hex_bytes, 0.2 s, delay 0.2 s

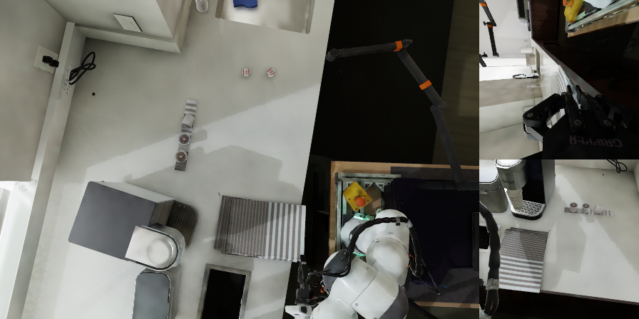R 247 1374 -281, 2 34 94, -2 94 -34, 14. Camera 1429, 0 100 8, 100 0 0

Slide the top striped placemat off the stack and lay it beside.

7F86D97888B58047F6FF8
